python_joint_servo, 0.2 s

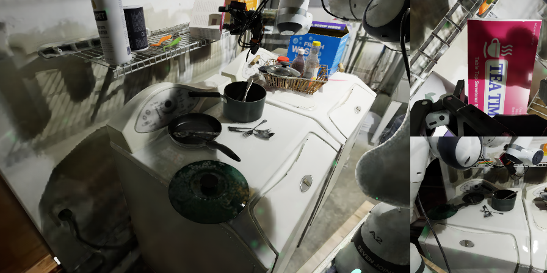R joints -51 32 37 -81 85 125 -61, 812 -145 379, 76 65 2, -43 47 77, 84. Camera 14 523 541, 65 -49 -58, -60 -80 1
arm.servo_j([-0.889, 0.560, 0.641, -1.413, 1.479, 2.178, -1.065])
arm.gripper.move(0.084)

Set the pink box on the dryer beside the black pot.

arm.servo_j([-0.855, 0.582, 0.628, -1.376, 1.447, 2.207, -1.025])
